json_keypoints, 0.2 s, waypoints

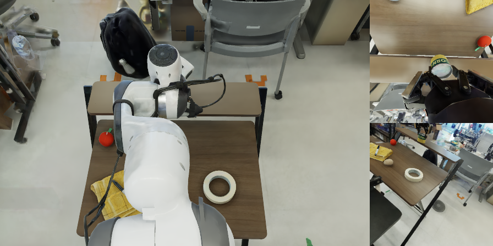R 830 90 176, 24 3 -97, -11 99 0, 64. Camera 245 2 1034, 51 3 -86, 5 -100 -1
{"arm": {"points": [800.8, 87.0, 291.9, 834.6, 48.3, 175.6, 825.5, 132.0, 175.5]}}

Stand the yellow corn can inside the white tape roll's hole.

{"arm": {"points": [781.5, 84.6, 326.2, 812.4, 66.0, 209.6, 807.7, 109.4, 209.6]}}
